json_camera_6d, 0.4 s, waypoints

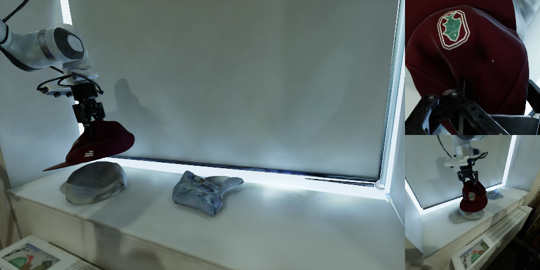R -371 -12 763, 20 97 17, 4 -18 98, 73. Camera 338, -6 -98 -21
{"arm": {"position": [-0.371, -0.012, 0.763], "rotation": [-0.979, 0.191, 0.071, 0.037, -0.177, 0.984], "gripper": 0.073}}

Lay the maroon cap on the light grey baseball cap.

{"arm": {"position": [-0.433, 0.019, 0.818], "rotation": [-0.971, 0.235, 0.041, 0.007, -0.142, 0.990], "gripper": 0.033}}
